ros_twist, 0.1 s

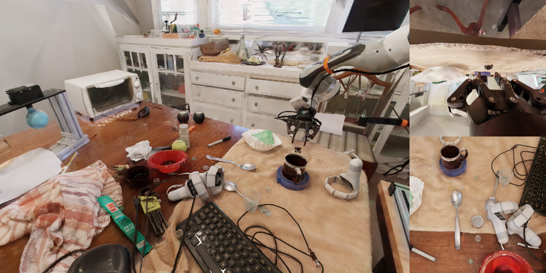R 413 -296 40, -6 87 -49, -100 -7 0, 41. Camera 381 537 512, 45 -73 -52, -85 -52 -1

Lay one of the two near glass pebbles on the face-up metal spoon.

twist: {linear: {x: -0.039, y: -0.024, z: 0.027}, angular: {x: -0.39, y: 0.42, z: -0.25}}
gripper: {position: 0.040}
